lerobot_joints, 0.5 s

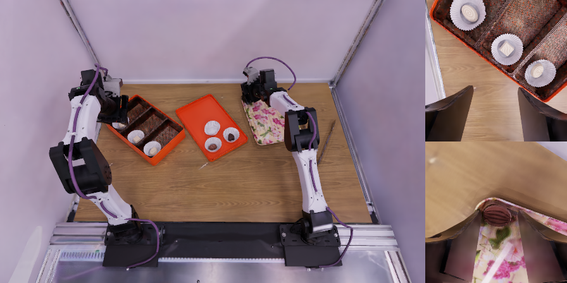R joints 11 151 124 -10 -18 -13, 643 -132 29, 68 44 -58, 55 -84 0, 50. L joints 13 99 89 -54 7 16, 380 391 181, 47 -2 -88, -5 -100 0, 60. Camera -192 11 952, 53 2 -85, 1 -100 -2
{"right_j1.pos": 10.8, "right_j2.pos": 151.1, "right_j3.pos": 123.7, "right_j4.pos": -10.3, "right_j5.pos": -17.8, "right_j6.pos": -13.2, "right_grip.pos": 58, "left_j1.pos": 13.4, "left_j2.pos": 98.9, "left_j3.pos": 89.1, "left_j4.pos": -53.7, "left_j5.pos": 7.1, "left_j6.pos": 15.7, "left_grip.pos": 69}

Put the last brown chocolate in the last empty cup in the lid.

{"right_j1.pos": 10.8, "right_j2.pos": 151.1, "right_j3.pos": 123.7, "right_j4.pos": -10.6, "right_j5.pos": -17.7, "right_j6.pos": -13.2, "right_grip.pos": 47, "left_j1.pos": 13.4, "left_j2.pos": 98.9, "left_j3.pos": 89.1, "left_j4.pos": -53.7, "left_j5.pos": 7.1, "left_j6.pos": 15.7, "left_grip.pos": 70}
